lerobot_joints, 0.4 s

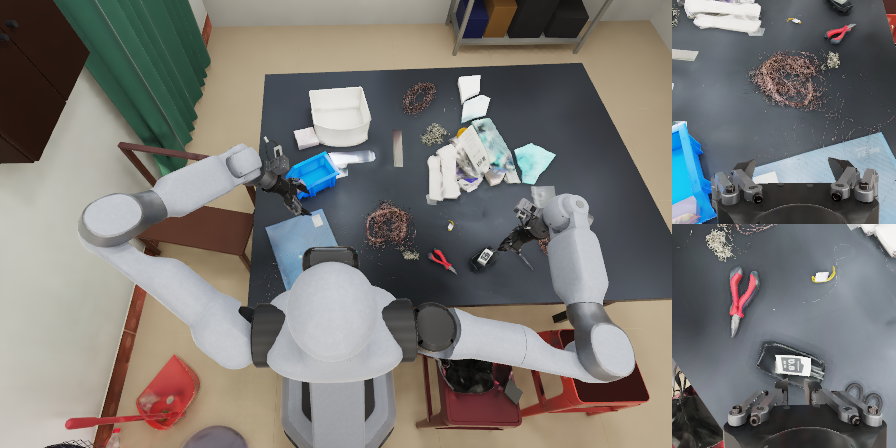R joints -147 12 116 93 11 -28 -87, 309 -565 135, 11 15 -98, 80 -61 0, 18. L joints -72 -46 110 -103 -77 21 43, 454 70 223, 4 -54 -84, -100 -7 0, 82. Camera -142 -8 1231, 46 -1 -89, -4 -100 -1
{"right_j1.pos": -147.5, "right_j2.pos": 11.9, "right_j3.pos": 116.0, "right_j4.pos": 93.0, "right_j5.pos": 11.3, "right_j6.pos": -27.6, "right_j7.pos": -87.1, "right_grip.pos": 20, "left_j1.pos": -72.3, "left_j2.pos": -45.9, "left_j3.pos": 110.3, "left_j4.pos": -102.9, "left_j5.pos": -76.6, "left_j6.pos": 20.6, "left_j7.pos": 43.0, "left_grip.pos": 92}

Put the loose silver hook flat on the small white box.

{"right_j1.pos": -153.8, "right_j2.pos": 12.1, "right_j3.pos": 122.6, "right_j4.pos": 92.8, "right_j5.pos": 12.4, "right_j6.pos": -27.5, "right_j7.pos": -87.5, "right_grip.pos": 20, "left_j1.pos": -72.3, "left_j2.pos": -45.9, "left_j3.pos": 110.3, "left_j4.pos": -102.9, "left_j5.pos": -76.6, "left_j6.pos": 20.6, "left_j7.pos": 43.0, "left_grip.pos": 93}
